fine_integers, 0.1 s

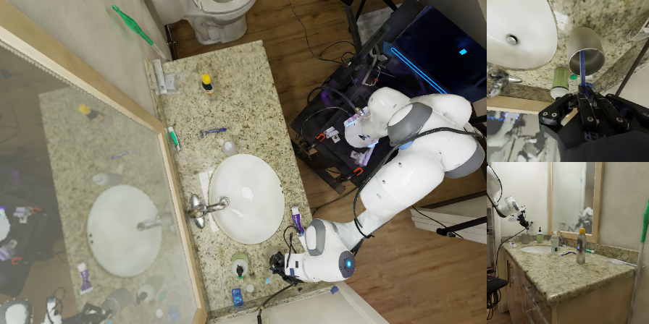R 735 66 164, 56 -14 -81, 23 97 -1, 12. Camera 587 -242 1128, -7 -7 -100, -69 73 0
73530,6589,16432,2805,25082,-1085,1236

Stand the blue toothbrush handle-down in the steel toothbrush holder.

73851,7047,14702,2720,24931,-845,0
